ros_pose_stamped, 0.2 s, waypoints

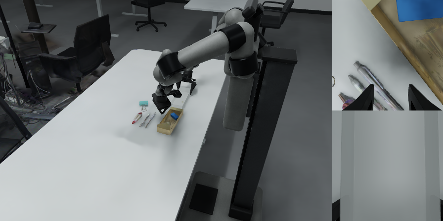R 312 -284 20, 0 50 -87, 100 -1 0, 75. L 362 2 64, 12 -23 -97, -70 67 -25, 33. Camera -34 1058 870, 27 -77 -58, -95 -33 0
right_pose: {position: {x: 0.3122, y: -0.2838, z: 0.0196}, orientation: {x: -0.685, y: -0.680, z: -0.184, w: 0.182}}
right_gripper: {position: 0.0746}
left_pose: {position: {x: 0.3623, y: 0.0018, z: 0.0644}, orientation: {x: -0.384, y: 0.914, z: -0.131, w: 0.010}}
left_gripper: {position: 0.0326}

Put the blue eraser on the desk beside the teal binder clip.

right_pose: {position: {x: 0.3122, y: -0.2836, z: 0.0196}, orientation: {x: -0.685, y: -0.680, z: -0.184, w: 0.182}}
right_gripper: {position: 0.0680}
left_pose: {position: {x: 0.3587, y: 0.0019, z: 0.0690}, orientation: {x: -0.306, y: 0.943, z: -0.129, w: 0.012}}
left_gripper: {position: 0.0341}
